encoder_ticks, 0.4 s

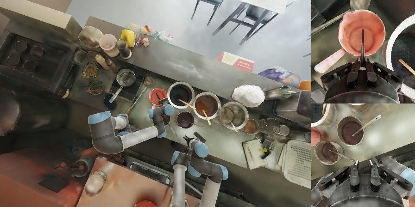R joints -176 -136 131 -85 -89 26, 177 -179 265, 1 2 -100, -37 -93 -2, 34. L joints -235 -89 126 -125 -75 -101, 396 110 127, 19 18 -97, 71 -70 1, 13. Camera 252 135 1257, 12 4 -99, 35 -94 0
49,501,3535,1076,1034,2348,34,-626,1031,3485,630,1193,904,13

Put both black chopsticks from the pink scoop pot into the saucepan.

49,501,3535,1076,1034,2348,34,-624,952,3393,803,1192,906,0
